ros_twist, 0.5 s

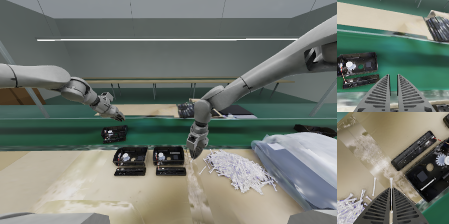R 270 -127 90, 2 2 -100, 63 78 3, 3. L 477 355 227, 57 -16 -81, -3 -98 17, 19. Base. Camera -121 25 595, 89 0 -46, -1 -100 0

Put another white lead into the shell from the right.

right_twist: {linear: {x: 0.019, y: 0.013, z: 0.025}, angular: {x: 0.00, y: -0.04, z: -0.17}}
right_gripper: {position: 0.000}
left_twist: {linear: {x: 0.000, y: 0.000, z: 0.000}, angular: {x: 0.00, y: 0.00, z: 0.00}}
left_gripper: {position: 0.020}
cmd_vel: {linear: {x: 0.000, y: 0.000}, angular: {z: 0.000}}
